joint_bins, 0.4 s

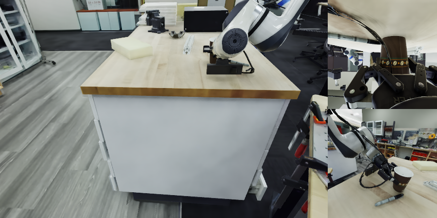R joints -49 29 46 -135 -118 105 148, 558 -212 59, 41 -83 -37, 89 45 -2, 73. Camera 276 635 332, 47 -67 -57, -83 -56 -2

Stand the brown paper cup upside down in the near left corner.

122 87 142 112 152 139 40 211
